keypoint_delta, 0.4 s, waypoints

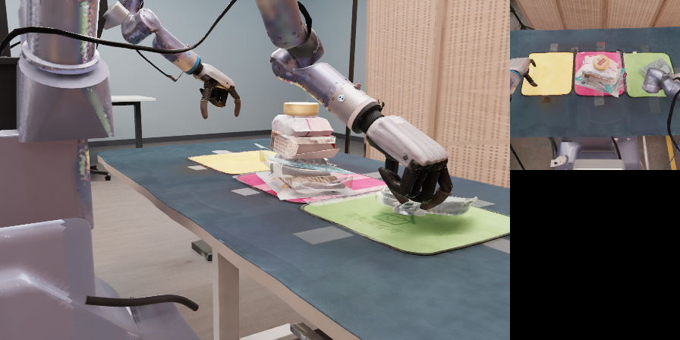R 243 194 674, 38 83 41, 74 0 -67, 18, tips -33 95 110, -53 115 132, -60 81 103, -62 71 73, -74 69 56. L -95 109 1281, 24 94 -24, 72 0 70, 97, tips 4 60 143, 14 147 150, 30 78 108, 41 74 87, 54 72 71. Camera 246, 0 20 98, 100 0 0

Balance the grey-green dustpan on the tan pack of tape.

R493377585477500505457500538m500500500 L500500500504500504496500496t500500500i500500500r500500500
